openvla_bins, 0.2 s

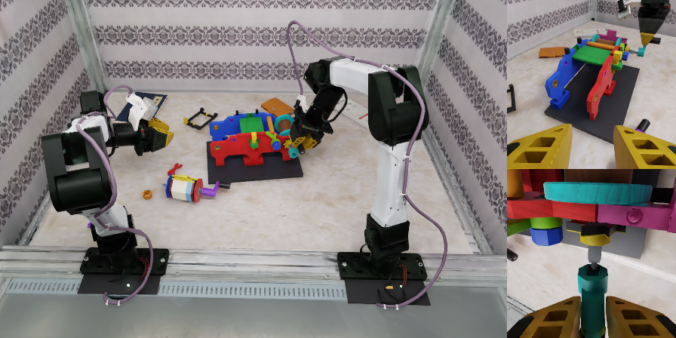R 124 -64 1089, -40 72 57, 91 21 37, 15. L -221 -94 1020, 83 -11 54, 49 60 -63, 26. Camera 820, 0 -73 -69

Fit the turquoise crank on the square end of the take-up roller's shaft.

129 130 127 130 124 137 0 128 128 128 128 128 128 73
